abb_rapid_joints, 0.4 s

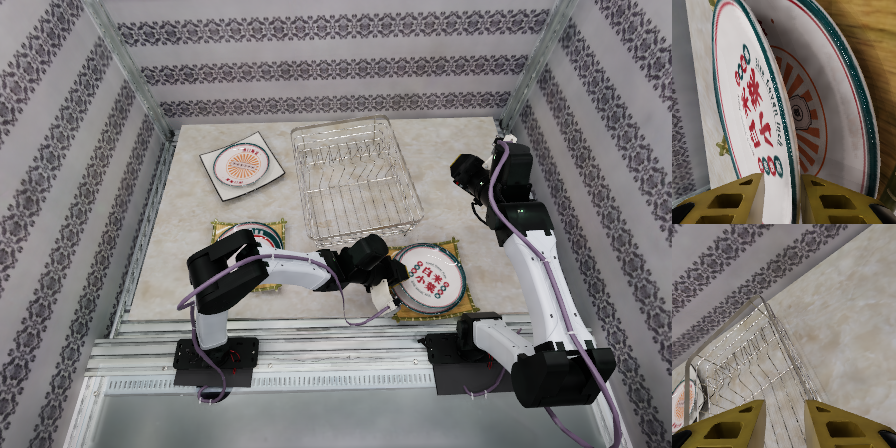R joints 0 57 58 -30 -5 37, 329 -280 291, 87 11 -48, -21 -80 -56, 17. L joints -64 108 57 12 12 97, 160 -153 66, 12 -77 -63, -13 62 -78, 16. Camera -196 -2 939, 51 1 -86, -2 -100 -2
T_ROB_R: MoveAbsJ [0.3,56.6,58.4,-30.0,-5.3,36.8], vmax, fine, tool0;
T_ROB_R: g_MoveTo 16.9;
T_ROB_L: MoveAbsJ [-64.4,108.1,56.6,12.0,11.5,97.0], vmax, fine, tool0;
T_ROB_L: g_MoveTo 15.6;

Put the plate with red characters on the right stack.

T_ROB_R: g_MoveTo 16.6;
T_ROB_L: MoveAbsJ [-62.6,97.3,51.8,-0.2,11.9,99.4], vmax, fine, tool0;
T_ROB_L: g_MoveTo 16.0;
